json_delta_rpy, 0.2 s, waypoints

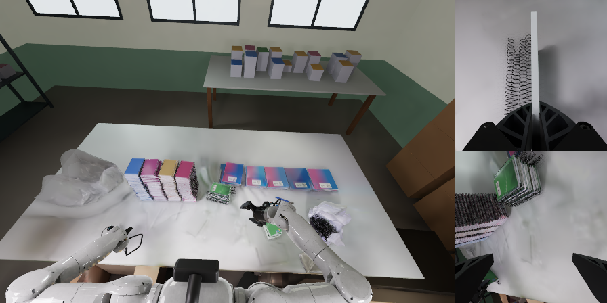R 410 -188 226, 36 61 -71, -36 -61 -71, 88. L 315 520 59, 32 38 -87, 79 -61 2, 6. Camera -57 -70 1206, 69 0 -72, 3 -100 3

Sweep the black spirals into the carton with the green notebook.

{"right": {"position": {"x": -0.1, "y": 0.1, "z": -0.3}, "grip": 1.00}, "left": {"position": {"x": -11.1, "y": 12.8, "z": 2.1}, "rotation": {"roll": 0.4, "pitch": 0.0, "yaw": 10.5}, "grip": 0.03}}
